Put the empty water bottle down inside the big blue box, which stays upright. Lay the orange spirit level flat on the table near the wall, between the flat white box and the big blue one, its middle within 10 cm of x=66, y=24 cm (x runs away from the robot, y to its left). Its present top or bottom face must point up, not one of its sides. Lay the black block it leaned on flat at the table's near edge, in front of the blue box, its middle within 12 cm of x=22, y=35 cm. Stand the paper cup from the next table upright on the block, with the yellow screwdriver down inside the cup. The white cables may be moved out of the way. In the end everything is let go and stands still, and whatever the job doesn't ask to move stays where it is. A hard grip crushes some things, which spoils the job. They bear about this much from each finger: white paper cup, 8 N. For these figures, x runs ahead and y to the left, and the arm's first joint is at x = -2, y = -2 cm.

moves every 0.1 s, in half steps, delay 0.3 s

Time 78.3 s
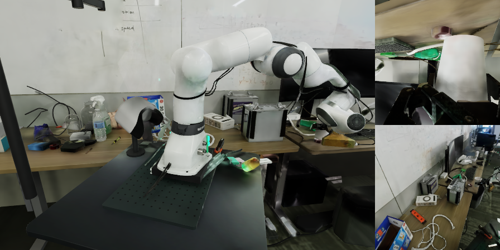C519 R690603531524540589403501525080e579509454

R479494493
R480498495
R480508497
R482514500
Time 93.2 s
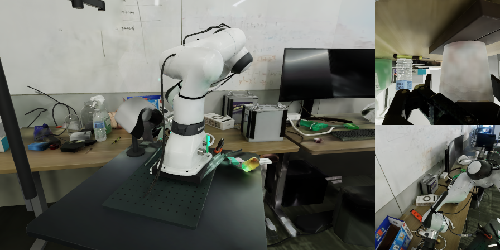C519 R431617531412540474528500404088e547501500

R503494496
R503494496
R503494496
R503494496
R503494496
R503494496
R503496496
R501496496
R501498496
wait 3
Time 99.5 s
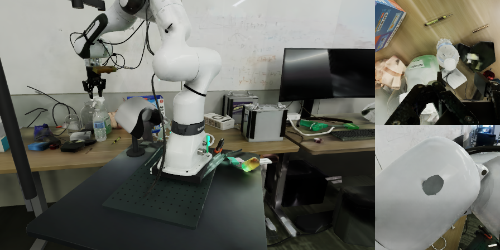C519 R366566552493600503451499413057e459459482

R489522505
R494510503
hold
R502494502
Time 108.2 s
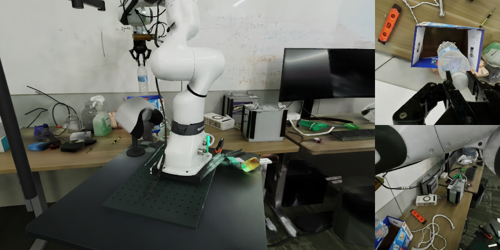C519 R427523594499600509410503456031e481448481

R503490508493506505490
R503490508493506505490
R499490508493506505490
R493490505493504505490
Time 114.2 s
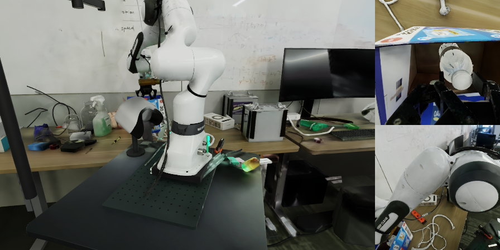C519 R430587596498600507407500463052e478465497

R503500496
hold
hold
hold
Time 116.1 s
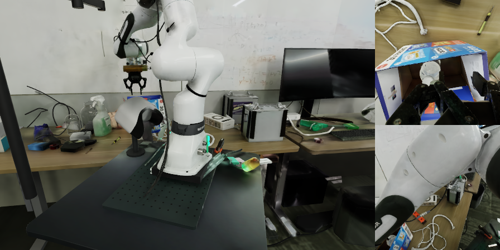C519 R418566577501600505402502479052e476451483

R437512427503512505500
R439516429503512505500
R442530434503512505500
R444542438504512503500
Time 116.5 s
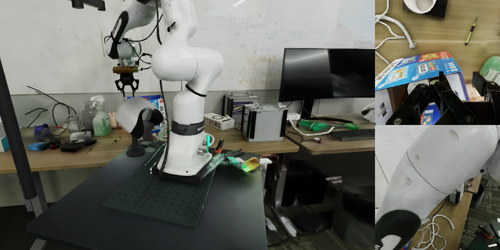C519 R409567565501600504401501485052e474448478

R447550442504512503500
R452564453504512503500
R453578461501512504500
R455588472501510504500
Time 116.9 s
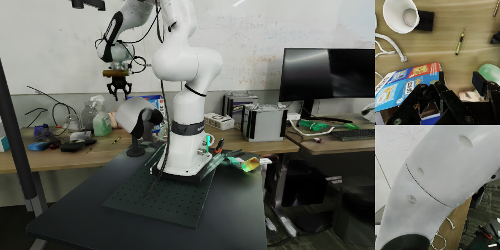C519 R401571553501600503400501492052e471448475

R462600483501510504500
R465604491501512504500
R468608496503512505500
R468608498504512503500
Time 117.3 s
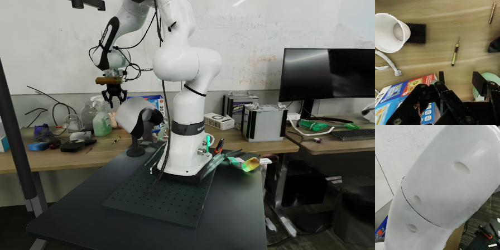C519 R396581545502600503400502498052e467450475

R468608498504512503500
R468602500502510502500
R469578506501508504500
R468568512503506505500
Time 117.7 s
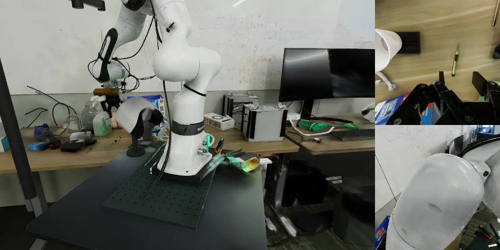C519 R394595541502600503400502505052e462455479

R469560518503506505500
R470554516503506505500
R470552516504504503500
R470546514
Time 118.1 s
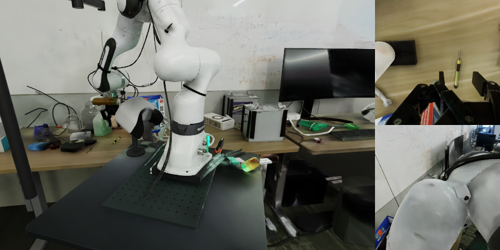C519 R393606539502600502400502509052e458461482

R470542516504502503500
R470538516
R472536516503502505500
R474536517
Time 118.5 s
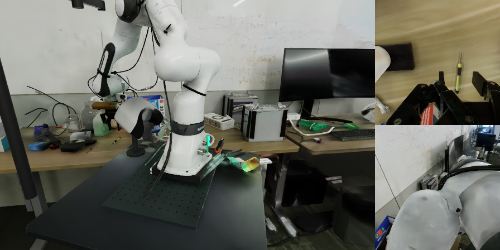C519 R393611538502600502401502512052e455464483

R476536515503504505500
R475530517
R475524517
R475520517
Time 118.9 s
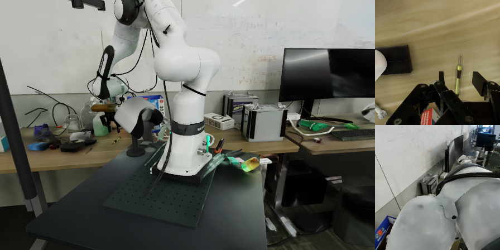C519 R392614538502600502401502513052e454466484

R475516517
R475516517
R480516513
R487514508
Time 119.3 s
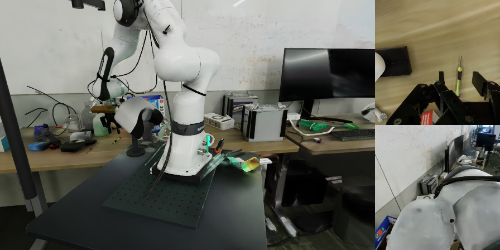C519 R392615538502600503401502514052e453467484

R493510505
R498502502
hold
R502494500
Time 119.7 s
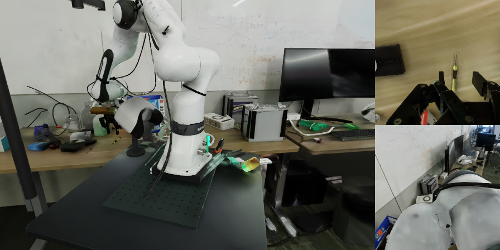C519 R389617540501600504401500514052e452470485

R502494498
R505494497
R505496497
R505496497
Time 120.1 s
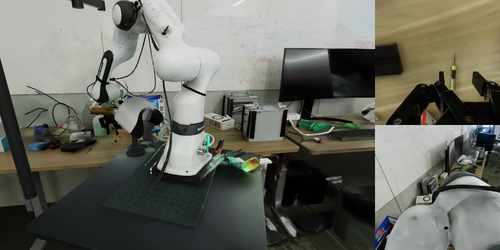C519 R389618540500600504401500514052e451471485

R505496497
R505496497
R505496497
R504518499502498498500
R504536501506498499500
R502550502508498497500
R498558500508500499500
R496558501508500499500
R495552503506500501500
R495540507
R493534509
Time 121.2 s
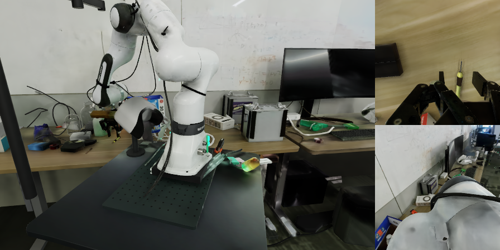C519 R390622540502600507401501514052e449473484

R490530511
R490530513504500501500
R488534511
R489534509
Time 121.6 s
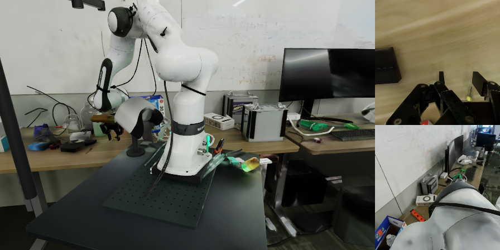C519 R390627539502600509401501514052e447475484

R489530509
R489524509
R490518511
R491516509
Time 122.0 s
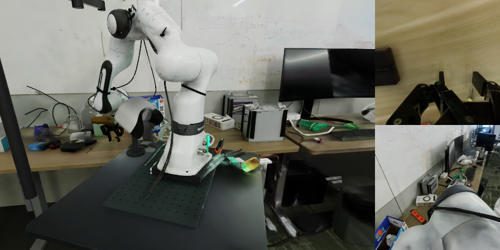C519 R390629540502600509401501514052e446477484

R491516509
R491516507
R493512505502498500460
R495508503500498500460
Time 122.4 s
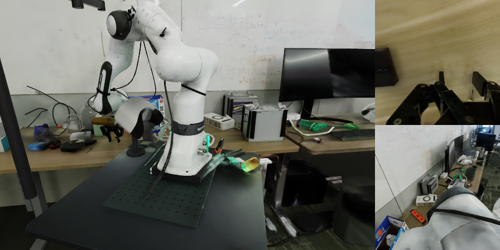C519 R390630540502600510401501514052e445478484

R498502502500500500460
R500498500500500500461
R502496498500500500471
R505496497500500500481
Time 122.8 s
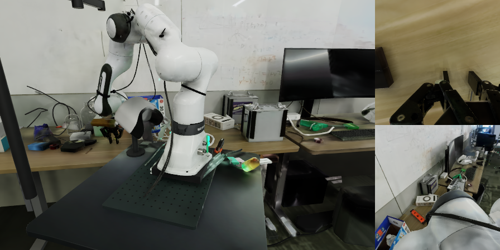C519 R389632541502599510401500513034e444480485

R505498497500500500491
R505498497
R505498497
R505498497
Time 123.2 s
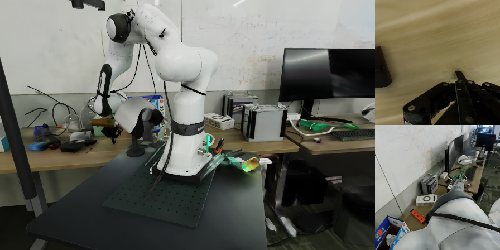C519 R388632541501599511401500513000e444480485

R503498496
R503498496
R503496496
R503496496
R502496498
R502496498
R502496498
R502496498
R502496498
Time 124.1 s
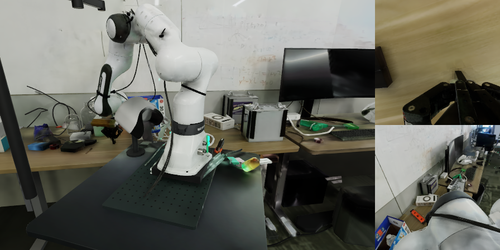C519 R389632541501599511401500513000e444480485

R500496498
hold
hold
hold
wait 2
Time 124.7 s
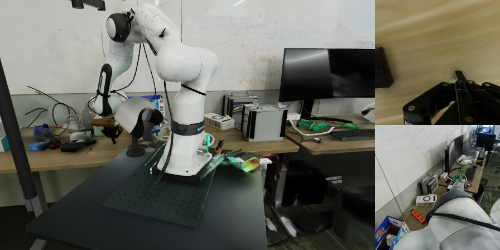C519 R389632541501599511401500513000e444480485

hold
R500500502498500500540
R502498502498500500540
R502484514500500500539
R503470525500500500530
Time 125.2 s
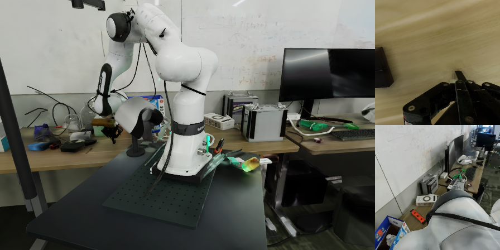C519 R389631541501599511401500513001e444480485

R498466542506496499520
R493470550510494497511
R491478551513490496500
R489490537511490495500
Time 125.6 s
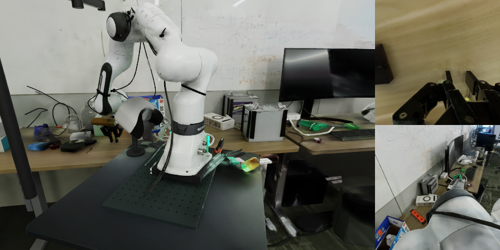C519 R389629543501599512401499513036e445479484

R484498532511490495500
R484502532510492497500
R483504534510492497500
R483506536510492499500
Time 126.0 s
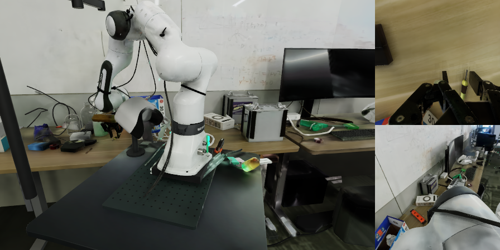C519 R388625548501599517401499512042e444477483

R481508536510494499500
R481512536510494499500
R479514535510494499500
R480516530508494499500
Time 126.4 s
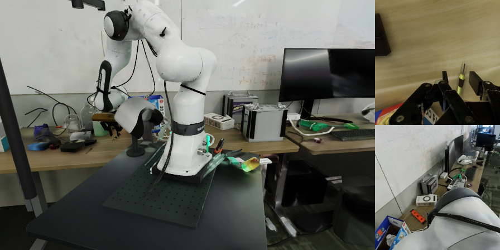C519 R388623551502598521400500509042e443477482

R483518524506496499500
R483518520
R485518518
R487518518
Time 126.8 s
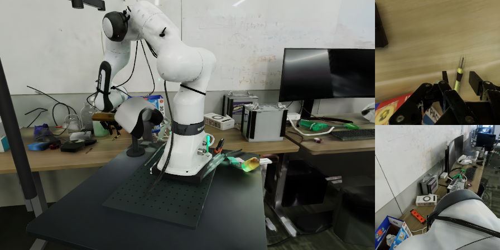C519 R387623553502597524400500507042e442478481

R488518516
R490516515
R493514509
R495508505
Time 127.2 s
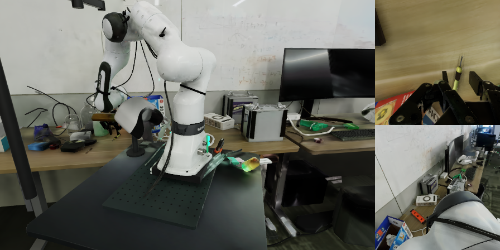C519 R386623554502597525400500506042e442479481

R497502504
hold
R500494500
R502494498
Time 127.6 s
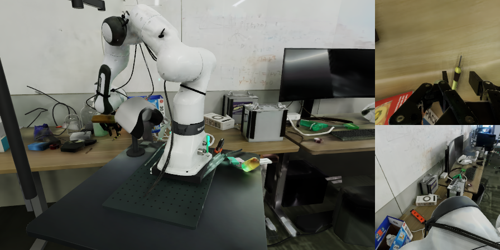C519 R385626556502597526400501506042e441482481

R503496496
R503496496
R503496496
R503496496
R503496496
R503496496
R502506500500504500500
R499514504500508500500
R499520506500510500500
R497522506500508500500
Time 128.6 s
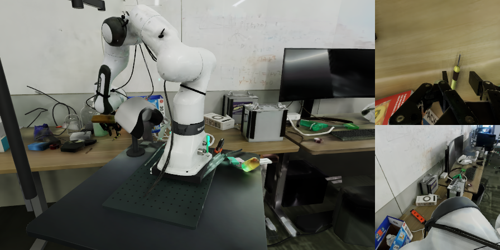C519 R385625556502597526400500506042e441482482

R497526506
R495530507
R493532507
R491534509
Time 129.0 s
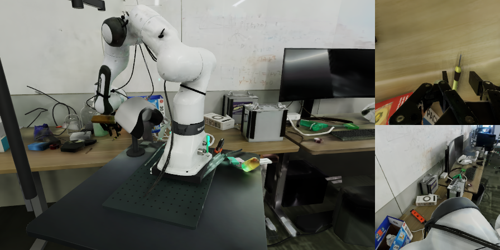C519 R385626556502597526400500509042e440482482

R491532509500504500500
R491526509
R491520509
R491516507
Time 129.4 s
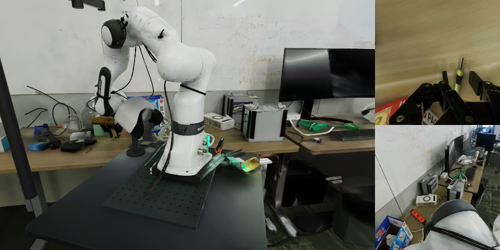C519 R386629556503597526400501510042e440484482

R491512507
R493512505
R495510503
R498506502498500500460
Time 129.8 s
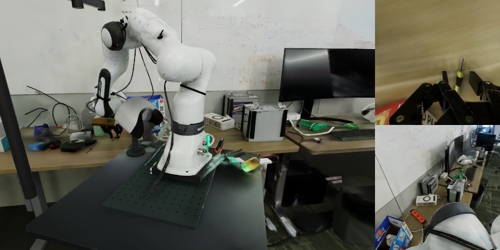C519 R385630557503596526401500511042e439486482

R502502500498498500460
R502498500498498500461
R504494499498498500471
R505494497498498500481
